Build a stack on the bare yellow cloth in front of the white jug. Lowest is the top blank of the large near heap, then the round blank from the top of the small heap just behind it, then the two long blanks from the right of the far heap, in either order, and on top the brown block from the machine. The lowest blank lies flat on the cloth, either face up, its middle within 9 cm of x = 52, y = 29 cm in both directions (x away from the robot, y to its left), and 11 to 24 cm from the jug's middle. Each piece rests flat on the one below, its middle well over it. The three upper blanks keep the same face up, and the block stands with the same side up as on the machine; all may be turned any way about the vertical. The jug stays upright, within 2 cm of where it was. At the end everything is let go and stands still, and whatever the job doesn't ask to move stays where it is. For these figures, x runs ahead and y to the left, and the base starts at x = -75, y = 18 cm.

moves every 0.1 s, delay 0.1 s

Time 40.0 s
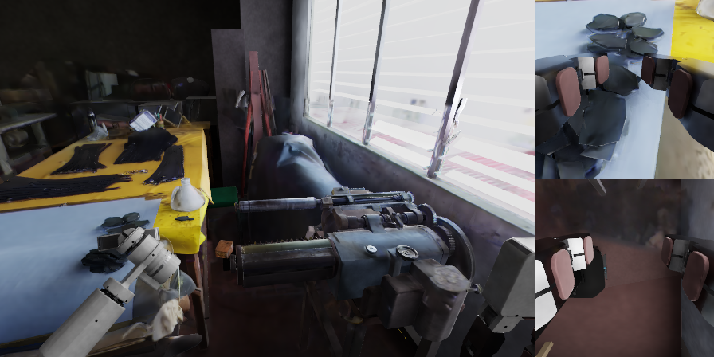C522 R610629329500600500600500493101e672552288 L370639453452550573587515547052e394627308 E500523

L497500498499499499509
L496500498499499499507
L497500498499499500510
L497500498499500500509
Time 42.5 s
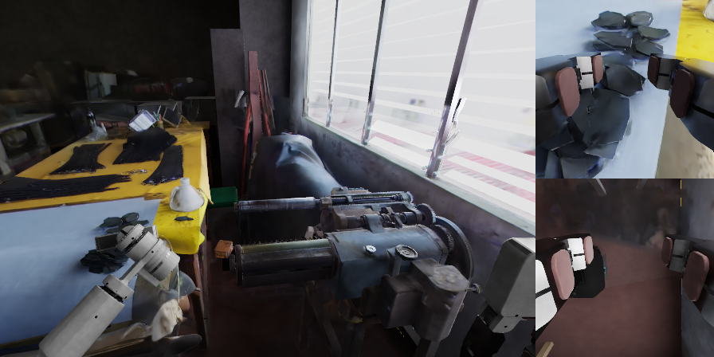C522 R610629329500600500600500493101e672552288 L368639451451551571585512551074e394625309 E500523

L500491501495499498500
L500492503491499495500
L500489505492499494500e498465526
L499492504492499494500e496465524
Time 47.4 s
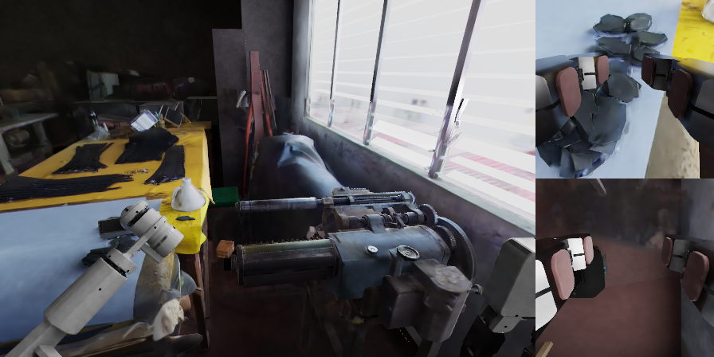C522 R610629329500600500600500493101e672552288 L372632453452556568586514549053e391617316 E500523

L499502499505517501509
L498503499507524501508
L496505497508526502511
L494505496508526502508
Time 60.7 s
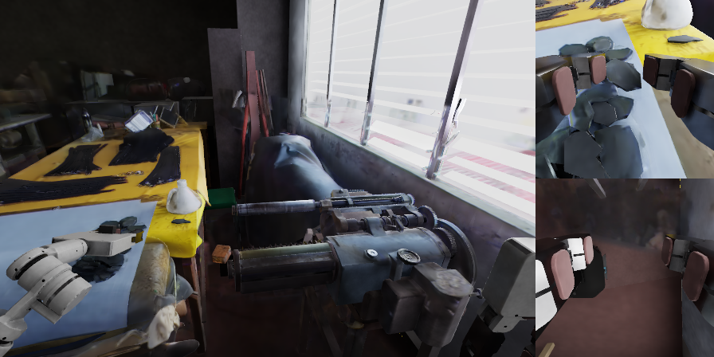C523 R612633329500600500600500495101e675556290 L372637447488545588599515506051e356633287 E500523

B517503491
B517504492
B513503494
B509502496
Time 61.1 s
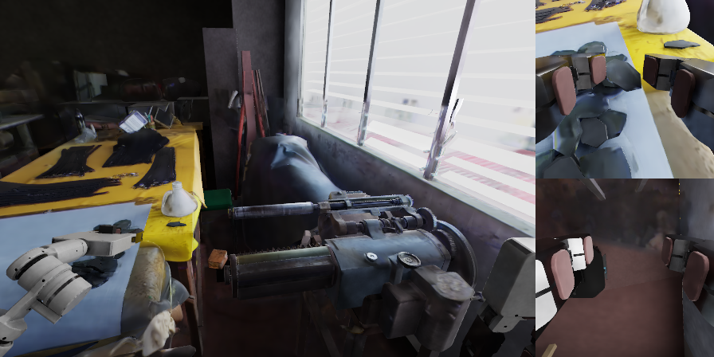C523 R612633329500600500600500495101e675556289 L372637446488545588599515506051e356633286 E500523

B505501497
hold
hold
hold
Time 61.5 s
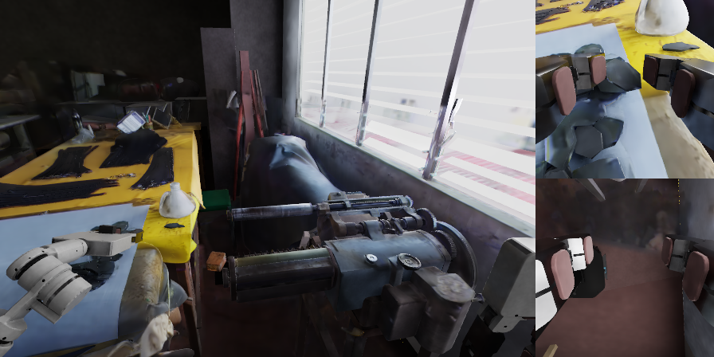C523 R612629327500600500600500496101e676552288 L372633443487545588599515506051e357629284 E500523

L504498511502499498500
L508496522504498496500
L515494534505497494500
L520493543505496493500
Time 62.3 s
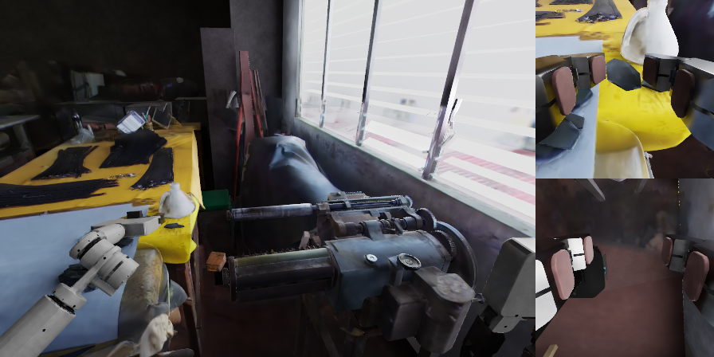C523 R612629327500600500600500496101e676552288 L386629466484539591599503516051e377627298 E500523

L535499520500498498500
L520506512
L508512507
L505516505
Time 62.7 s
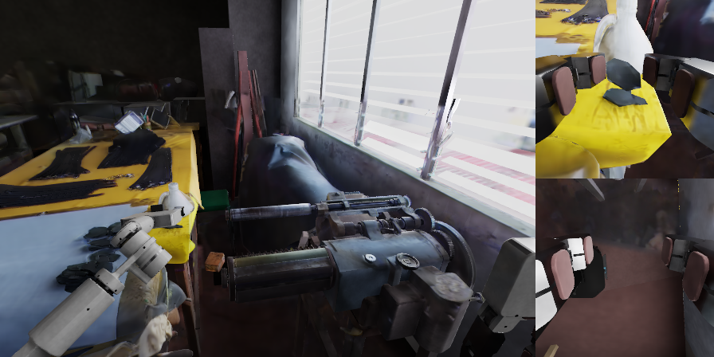C523 R612629327500600500600500496101e676552288 L399629474483539591598500518051e389622305 E500523

L502510502
L500503500
hold
hold
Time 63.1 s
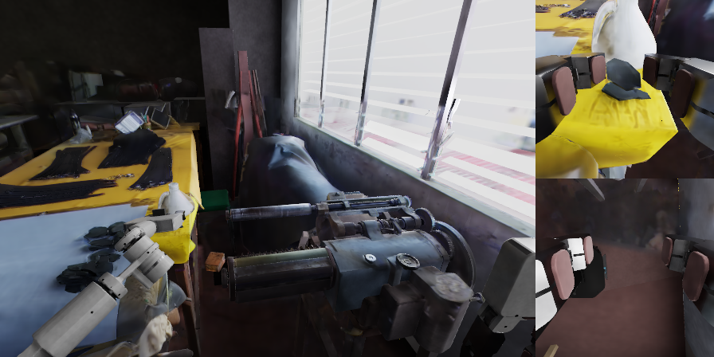C523 R612629327500600500600500496101e676552288 L399633475483539590598500519051e390623304 E500523

hold
L500507501
L500514502
L500516502
L499516501499499499500
L500513501
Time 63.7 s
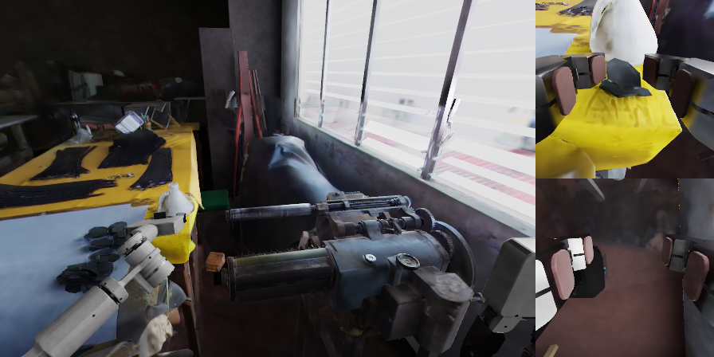C523 R612629327500600500600500496101e676552288 L399637476483539590598500519051e390624304 E500523

L500510501
L500507500
L500503499
L500501500500500500506
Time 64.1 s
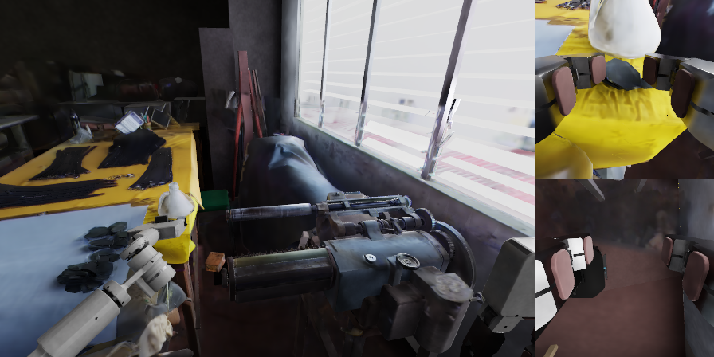C523 R612629327500600500600500496101e676552288 L399641476483540590598500519051e391625303 E500523

L500501500500500500506
hold
hold
hold
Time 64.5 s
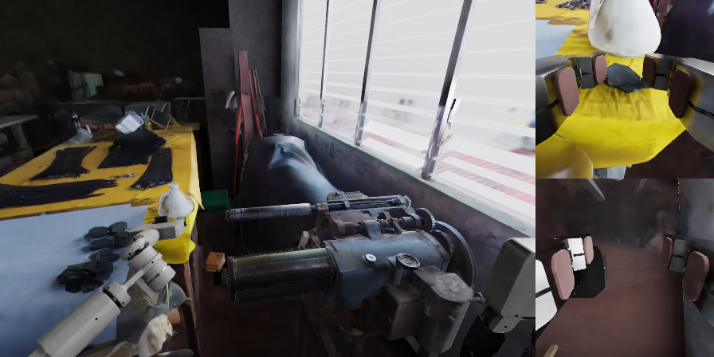C523 R612629327500600500600500496101e676552288 L399641476483539590598500519055e391625303 E500523

hold
hold
L500500500500500500512
L500500500500500500512
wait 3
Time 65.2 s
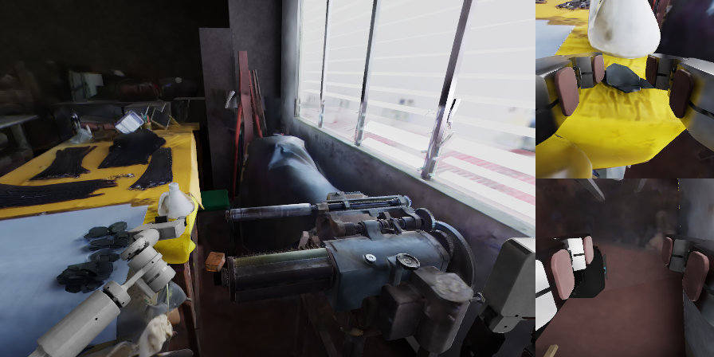C523 R612629327500600500600500496101e676552288 L399641476483539590598500519067e390625303 E500523

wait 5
L500490497
L501480494
L493479487501502501500
L483481479502503502500
L463484467503507503509
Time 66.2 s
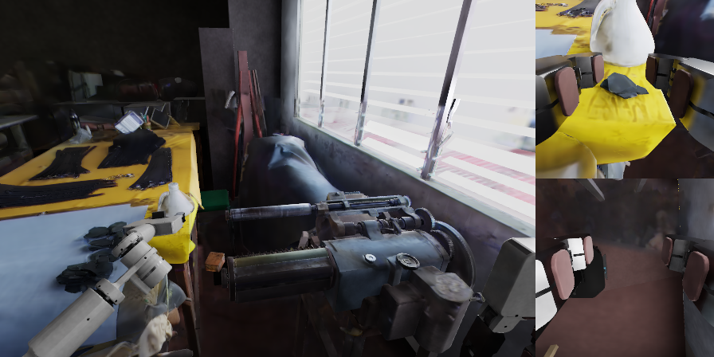C523 R612629327500600500600500496101e676552288 L398634472485538591599500517067e385626300 E500523

L448489458504511504509
L447494461503512505505
L457500467500512505500
L462507472498512505500
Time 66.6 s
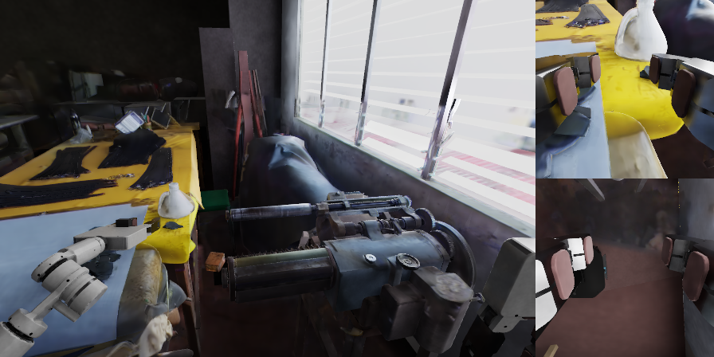C523 R612629327500600500600500496101e676552288 L380630456498534594600505501078e358629283 E500523

L468509476498514504500
L474509482498511504500
L479507488499507504500
L490504494499504502500
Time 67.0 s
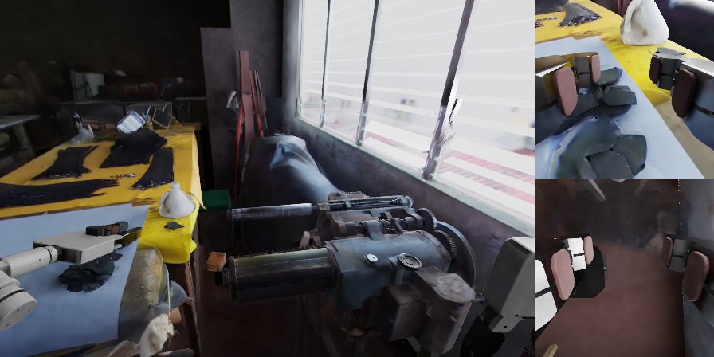C523 R612629327500600500600500496101e676552288 L368633447513536592598510482079e332616270 E500523

L495502498e491489498
hold
hold
hold
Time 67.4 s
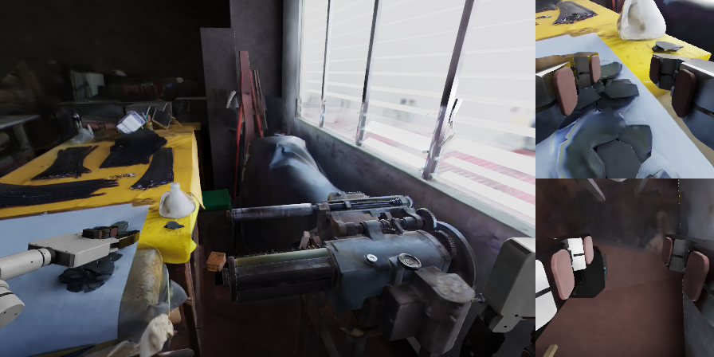C523 R612629327500600500600500496101e676552288 L367635446515538591597511480079e328612268 E500523

hold
L499505505
L498510509500499499500
L498510507
L500510503
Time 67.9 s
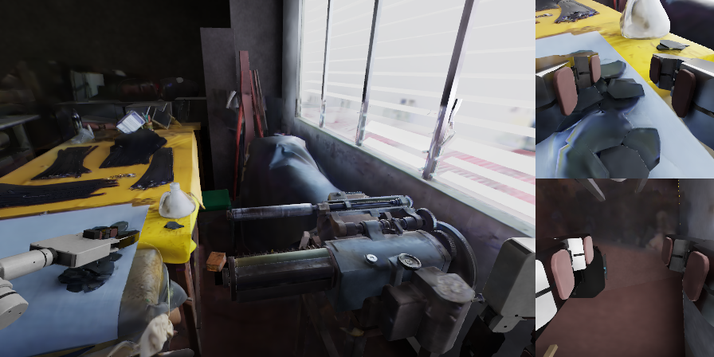C523 R612629327500600500600500496101e676552288 L366637448514538592598510481079e329613269 E500523

L500508501
L500507500
L500504500
hold
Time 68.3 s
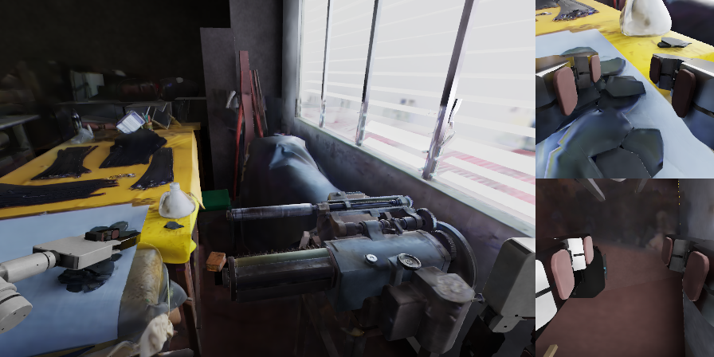C523 R612629327500600500600500496101e676552288 L366639449514537592598510481079e330614269 E500523

hold
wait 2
L500501500501499500500e503505498
L500502500e503506497
L501503499501501500500
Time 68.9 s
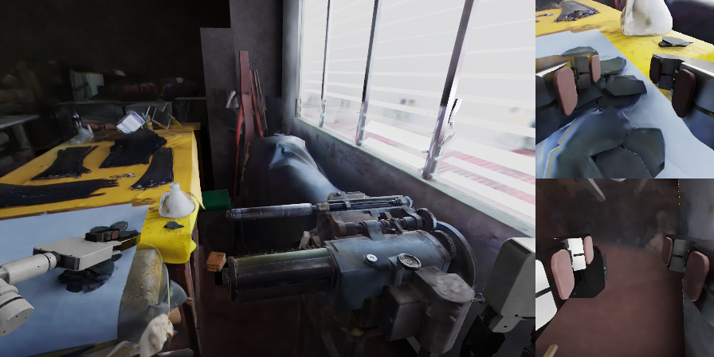C523 R612629327500600500600500496101e676552288 L366640449514537592598511481079e331615269 E500523

L500502499
L499503498
hold
L500500499501500501491
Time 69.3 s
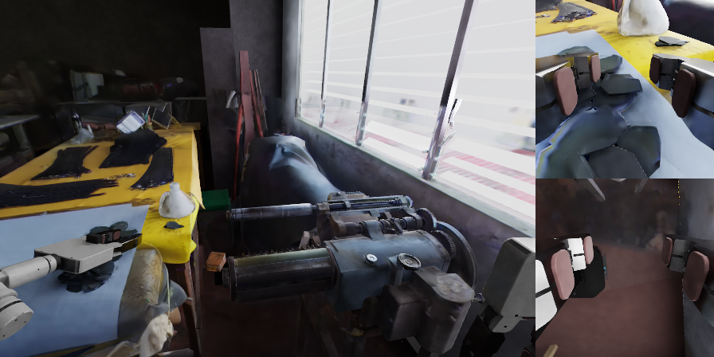C523 R612629327500600500600500496101e676552288 L367640449515535592597510480079e331616268 E500523

L501499498501500501491
L501500498500500500494
L501500498500500499494
L501500499500499500495
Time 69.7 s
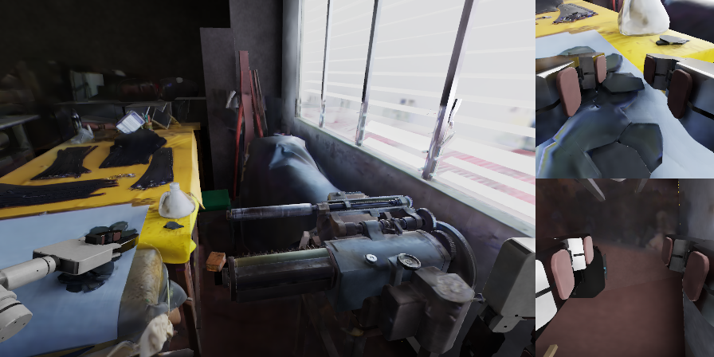C523 R612629327500600500600500496101e676552288 L367640448515535592597511480063e331616267 E500523

L500500499500499500493
hold
hold
hold
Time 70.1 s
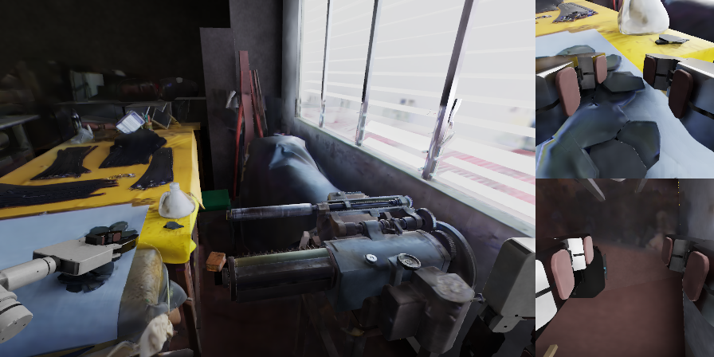C523 R612629327500600500600500496101e676552288 L367641448514535592597511481058e331617267 E500523

hold
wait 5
L500500499
L500500498
L499500498
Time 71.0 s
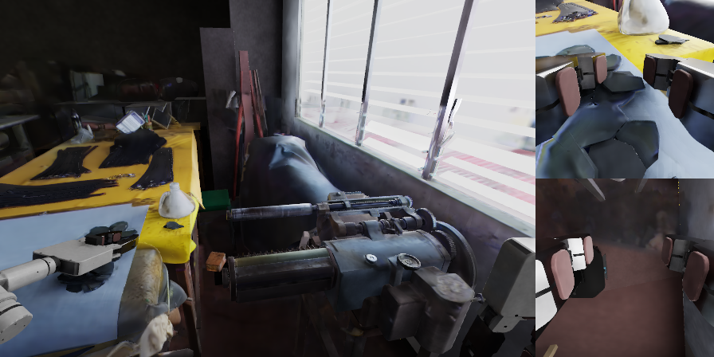C523 R612629327500600500600500496101e676552288 L367641447514535592597511481058e331617267 E500523

hold
L499500499500500500493
L500500500500500500493
hold
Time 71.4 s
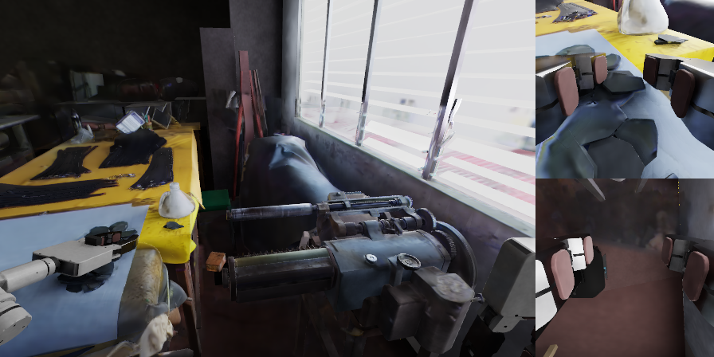C523 R612629327500600500600500496101e676552288 L367640447514535593597511481051e331617266 E500523

hold
Le496496499
Le496496499
hold
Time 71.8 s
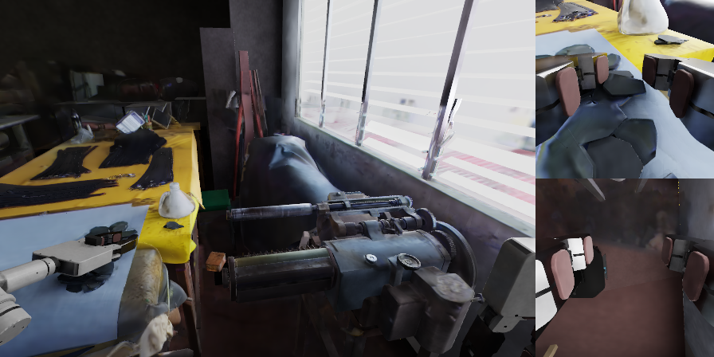C523 R612629327500600500600500496101e676552288 L367640447514535592598510481051e330617266 E500523

hold
hold
hold
L500497500
L499494500
